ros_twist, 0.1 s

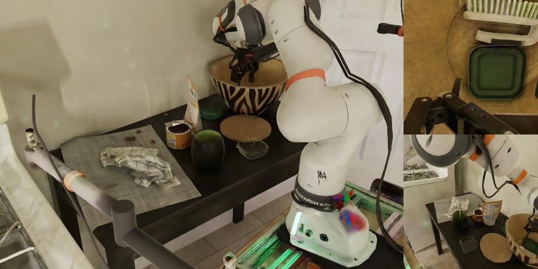R 604 -443 72, 0 1 -100, -8 100 1, 89. Camera -427 846 871, 60 -61 -53, -72 -70 0

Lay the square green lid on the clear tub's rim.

twist: {linear: {x: 0.019, y: 0.022, z: -0.102}, angular: {x: -0.01, y: 0.01, z: 0.02}}
gripper: {position: 0.089}
